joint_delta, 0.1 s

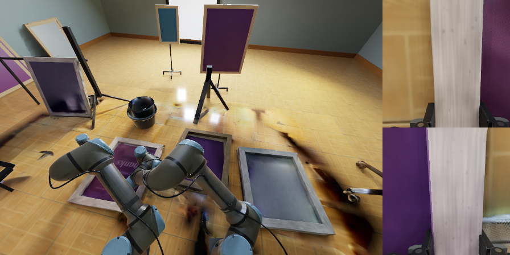R joints -35 -145 -83 -41 92 70, 517 276 29, 0 1 -100, -26 -96 -1, 51. L joints -44 -151 -69 -50 92 60, 626 700 28, -1 0 -100, -25 -97 0, 51. Camera -59 -42 1145, 70 -2 -71, -1 -100 2

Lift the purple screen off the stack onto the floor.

R501494501502501500460 L501495502503500500459
